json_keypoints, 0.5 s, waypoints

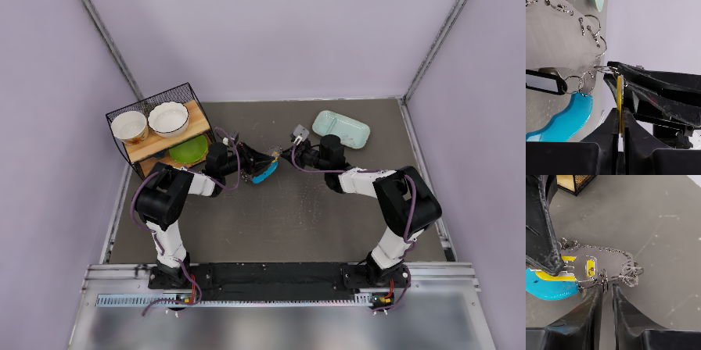R 385 -33 128, 53 82 -22, 85 -53 8, 11. L 362 17 135, 50 -85 -16, 9 -14 99, 4. Camera -165 16 960, 49 3 -87, 0 -100 -3
{"right": {"points": [321.4, -131.0, 155.2, 372.2, -24.9, 127.2, 398.1, -41.1, 129.5]}, "left": {"points": [301.9, 119.0, 154.4, 363.3, 15.6, 146.6, 361.1, 18.8, 123.1]}}

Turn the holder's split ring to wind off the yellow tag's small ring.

{"right": {"points": [321.2, -128.1, 140.0, 372.5, -22.3, 111.6, 397.9, -38.6, 113.1]}, "left": {"points": [301.8, 119.0, 154.4, 363.2, 15.8, 144.8, 361.4, 18.5, 125.0]}}
